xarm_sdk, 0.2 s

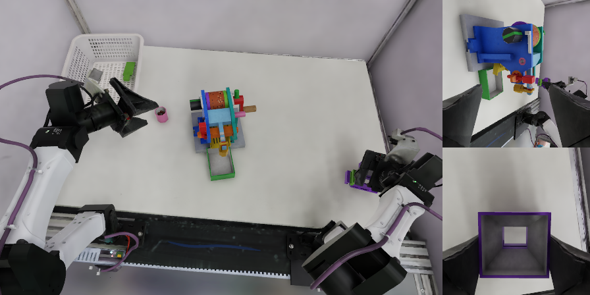R 202 -442 92, 68 -13 -72, -19 -98 0, 74. L 276 204 233, 72 -58 -39, 6 -50 87, 84. Camera -122 -14 829, 46 2 -89, 7 -100 1
right.set_servo_cartesian([202.4, -442.1, 92.0, -180.0, -43.8, -10.7])
right.set_gripper_position(735)
left.set_servo_cartesian([275.7, 204.4, 233.0, 114.1, -18.6, 42.9])
left.set_gripper_position(835)

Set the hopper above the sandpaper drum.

right.set_servo_cartesian([203.8, -443.1, 103.6, -180.3, -44.5, -10.4])
right.set_gripper_position(330)
left.set_servo_cartesian([275.6, 204.2, 232.8, 114.1, -18.5, 42.8])
left.set_gripper_position(849)
